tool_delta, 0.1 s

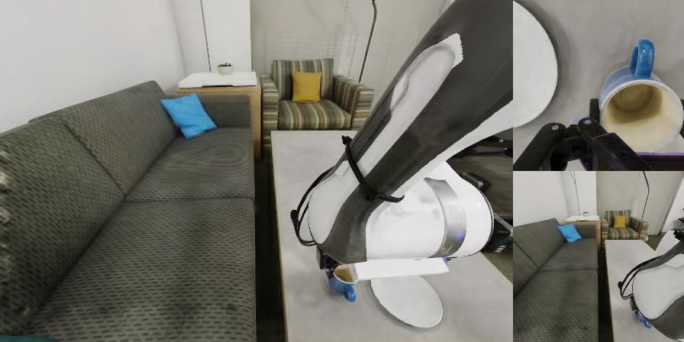R 190 445 262, 1 100 -1, -100 1 -5, 64. Camera 510, -1 54 84, 100 1 0

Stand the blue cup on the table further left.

R494504509500499501459
